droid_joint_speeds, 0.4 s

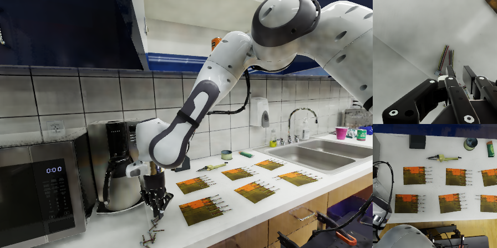R joints 18 38 24 -112 -25 143 -73, 458 399 34, -1 -3 -100, -77 -64 2, 18. Camera -46 487 424, 91 -39 -13, -40 -91 -5

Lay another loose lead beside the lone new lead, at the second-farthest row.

[-0.01, 0.06, -0.02, 0.02, -0.02, 0.03, -0.05, 0.80]
